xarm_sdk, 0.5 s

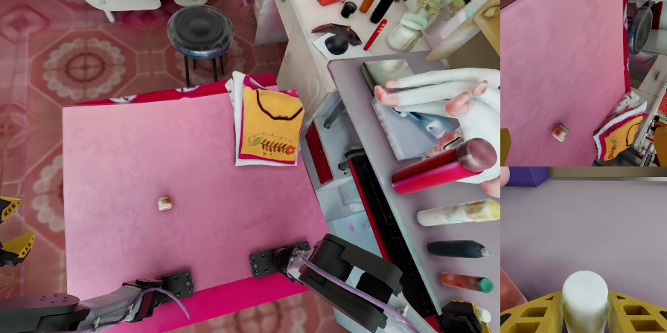R -180 -526 256, 29 -91 -30, -96 -29 -7, 25. L 235 408 204, 66 -37 -65, 61 -25 75, 93. Camera 87 -19 776, 29 -17 -94, -22 -97 11
right.set_servo_cartesian([-179.9, -526.0, 255.7, -166.7, -72.2, -86.0])
right.set_gripper_position(232)
left.set_servo_cartesian([234.8, 408.4, 204.0, 130.9, 3.7, 63.6])
left.set_gripper_position(850)

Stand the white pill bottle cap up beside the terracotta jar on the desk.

right.set_servo_cartesian([-178.6, -529.2, 253.0, -174.9, -74.5, -77.6])
right.set_gripper_position(0)
left.set_servo_cartesian([234.9, 408.2, 204.0, 130.8, 3.7, 63.6])
